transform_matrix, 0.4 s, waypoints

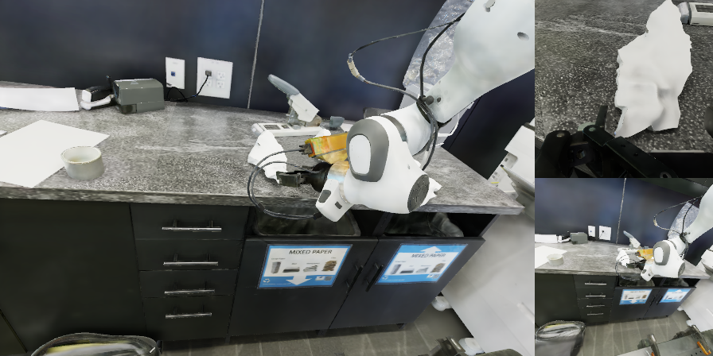R 645 130 51, 82 37 -44, 41 -91 -1, 88. Camera 49 369 436, 80 -24 -55, -17 -97 17
matrix: 0.406 0.410 0.817 0.645 0.177 -0.912 0.370 0.130 0.897 -0.006 -0.443 0.051; gripper: 0.088

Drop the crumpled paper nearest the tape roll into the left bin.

matrix: 0.413 0.430 0.803 0.683 0.193 -0.903 0.385 0.147 0.890 -0.004 -0.456 0.016
